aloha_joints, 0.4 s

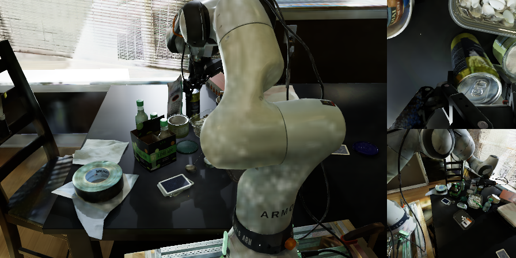R joints 2 54 -5 -73 17 133 -57, 775 3 122, 11 14 -98, -72 69 1, 59. Camera -491 229 772, 83 -15 -53, -18 -98 -1
[0.033, 0.951, -0.091, -1.275, 0.294, 2.318, -0.991, 0.67]

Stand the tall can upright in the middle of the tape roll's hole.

[0.033, 0.956, -0.089, -1.270, 0.294, 2.336, -0.994, 0.22]
